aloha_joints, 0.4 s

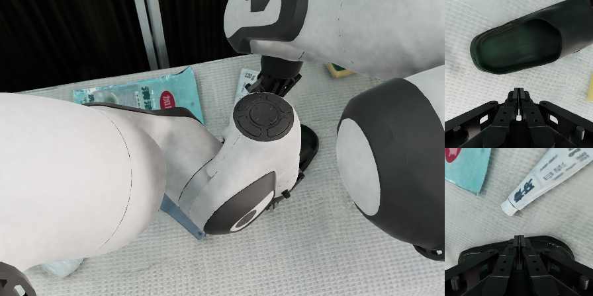R joints 9 29 -7 -108 21 128 -80, 595 -187 99, -14 21 -97, 38 -89 -25, 2. L joints -13 20 -31 -132 18 157 -122, 391 -151 101, 7 -13 -99, 33 -93 15, 1. Camera 100 -11 849, 48 -9 -87, -18 -98 0
[-0.223, 0.348, -0.532, -2.306, 0.309, 2.733, -2.123, 0.01, 0.159, 0.506, -0.130, -1.894, 0.361, 2.229, -1.399, 0.02]

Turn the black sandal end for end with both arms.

[-0.320, 0.478, -0.409, -2.287, 0.413, 2.843, -2.197, 0.00, 0.144, 0.611, -0.105, -1.894, 0.392, 2.338, -1.436, 0.01]
